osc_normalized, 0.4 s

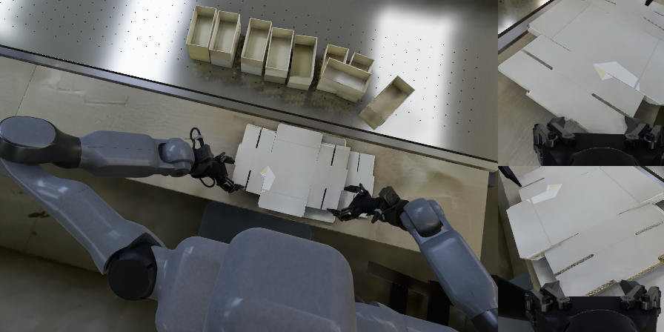R 314 -223 40, 11 58 -80, 89 -41 -18, 89. L 313 102 43, 17 -57 -80, -83 -52 19, 89. Camera 91 12 1208, 22 6 -97, 25 -97 0

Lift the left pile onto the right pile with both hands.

[0.038, -0.407, -0.008, 0.000, -0.006, 0.005, -1.00, 0.022, -0.416, 0.007, -0.007, -0.010, 0.004, -1.00]
